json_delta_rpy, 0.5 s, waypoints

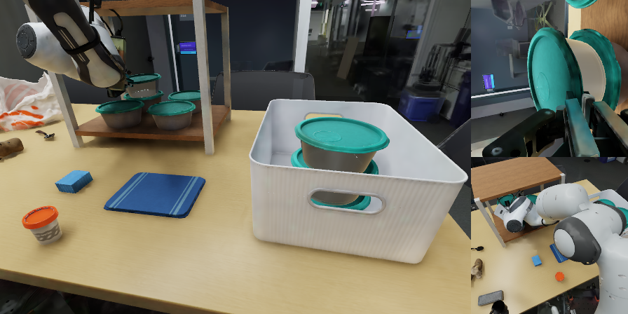R 666 506 178, 84 36 -42, -38 -16 -91, 13. Camera 174 -316 338, 71 54 -46, 59 -80 -2

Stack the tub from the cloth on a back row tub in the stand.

{"arm": {"position": {"x": 3.4, "y": 1.5, "z": -1.5}, "rotation": {"roll": 0.0, "pitch": 0.0, "yaw": -0.1}, "grip": 0.39}}
